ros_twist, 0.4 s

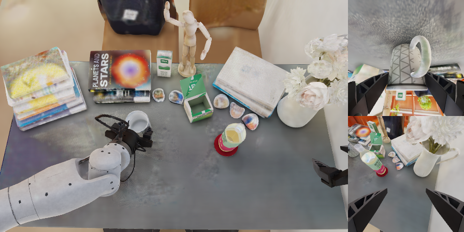R 262 -414 225, 54 22 -81, 38 -93 0, 89. L 401 121 67, 68 -18 -71, 24 97 -2, 77. Camera 150 1 866, 34 -1 -94, 0 -100 1

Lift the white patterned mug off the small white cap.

right_twist: {linear: {x: 0.000, y: 0.000, z: 0.000}, angular: {x: 0.00, y: 0.00, z: 0.00}}
right_gripper: {position: 0.090}
left_twist: {linear: {x: 0.000, y: 0.001, z: -0.003}, angular: {x: 0.03, y: -0.02, z: -0.02}}
left_gripper: {position: 0.061}
